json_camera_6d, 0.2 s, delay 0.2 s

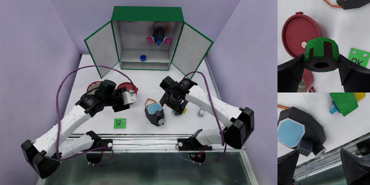R 186 95 769, 11 32 94, 83 50 -26, 81. L -89 48 740, 59 1 80, 20 97 -16, 62. Camera 850, 0 -49 -87
{"right": {"position": [0.186, 0.095, 0.769], "rotation": [0.551, -0.808, 0.209, 0.828, 0.495, -0.264], "gripper": 0.081}, "left": {"position": [-0.089, 0.048, 0.740], "rotation": [0.778, -0.256, -0.574, 0.203, 0.967, -0.156], "gripper": 0.062}}

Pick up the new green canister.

{"right": {"position": [0.225, 0.085, 0.780], "rotation": [0.893, -0.449, -0.027, 0.397, 0.816, -0.421], "gripper": 0.081}, "left": {"position": [-0.057, 0.115, 0.777], "rotation": [0.965, 0.013, -0.263, -0.104, 0.937, -0.333], "gripper": 0.022}}
